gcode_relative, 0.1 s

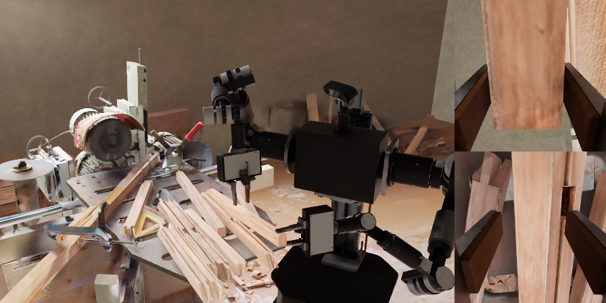R 612 -175 99, 6 10 -99, 83 -56 -1, 39. L 734 18 73, 72 -70 -2, 5 9 -99, 38. Base. Head -35 31. Camera 1922 492 808, -82 -45 -34, -48 88 0

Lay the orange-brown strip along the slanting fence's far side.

T1 G91 G1 X-0.2 Y0.2 Z-2.9 A0.0 B0.0 C0.0 S49.8
T2 G91 G1 X0.0 Y0.0 Z0.0 A0.0 B0.0 C0.0 S33.5
